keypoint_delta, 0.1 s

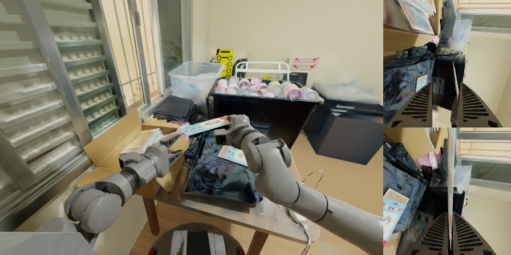R 165 314 603, -1 22 98, -17 -96 21, 7. L -51 352 481, 44 18 88, -2 -98 22, 60. Base. Camera 649, 0 50 86, 100 0 0

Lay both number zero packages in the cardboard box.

R500500500499496501501504499 L540496530508492493524481494 B500500500
